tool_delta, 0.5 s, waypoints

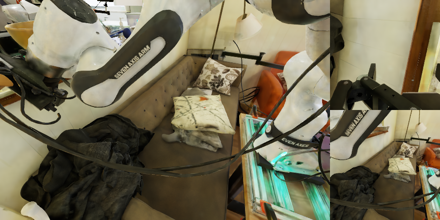R -413 233 357, -74 65 16, -64 -76 13, 88. Camera 802, 1 63 78, 100 -2 0

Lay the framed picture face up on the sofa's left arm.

R496508477502500502501
